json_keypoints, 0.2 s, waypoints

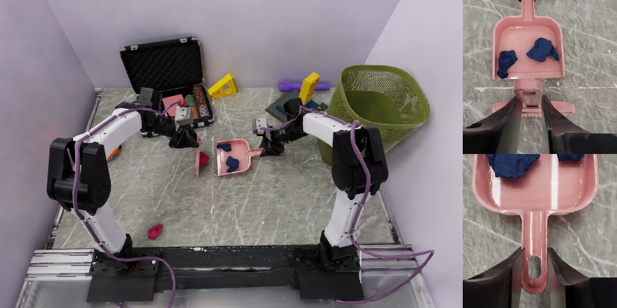R 369 -130 62, 1 75 -66, 100 4 6, 26. L 353 97 153, 0 -91 -41, -100 0 1, 22. Camera -124 7 858, 52 -3 -86, -2 -100 2
{"right": {"points": [367.9, -220.4, 141.8, 345.9, -131.4, 60.9, 391.9, -129.4, 63.8]}, "left": {"points": [353.2, 206.4, 202.8, 332.2, 97.0, 153.4, 374.0, 97.1, 153.0]}}

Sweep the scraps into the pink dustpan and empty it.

{"right": {"points": [366.0, -218.6, 134.1, 356.4, -130.7, 52.4, 376.4, -130.0, 53.3]}, "left": {"points": [359.6, 175.0, 204.8, 353.7, 65.4, 155.2, 373.7, 66.2, 155.2]}}
